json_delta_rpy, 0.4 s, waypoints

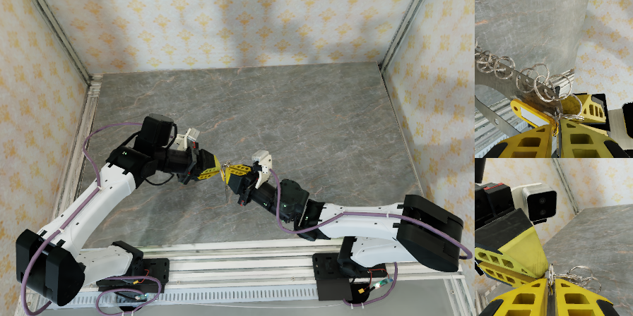R 204 19 225, 64 77 -3, 68 -58 -44, 3. L 213 56 227, 7 -85 -52, 16 -50 85, 4. Camera -170 -3 975, 48 0 -88, -3 -100 -2

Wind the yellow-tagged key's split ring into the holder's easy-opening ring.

{"right": {"position": {"x": -0.7, "y": -0.2, "z": 0.3}, "rotation": {"roll": -1.4, "pitch": -2.0, "yaw": -4.1}, "grip": 0.00}, "left": {"position": {"x": 4.6, "y": -0.8, "z": -1.8}, "rotation": {"roll": 0.3, "pitch": -7.6, "yaw": 5.0}, "grip": 0.00}}
